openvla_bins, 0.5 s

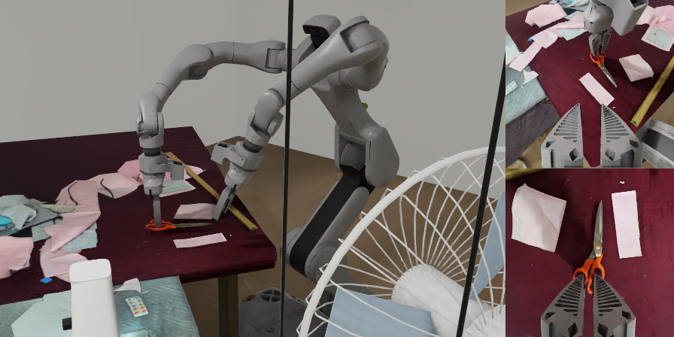R -313 176 1825, 0 94 35, 22 34 -91, 19. L -98 131 1680, -39 80 45, 35 -32 88, 46. Base. Camera 828, 0 -94 -34

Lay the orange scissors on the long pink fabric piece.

124 124 133 125 148 134 22 128 128 128 128 128 128 102 128 128 128
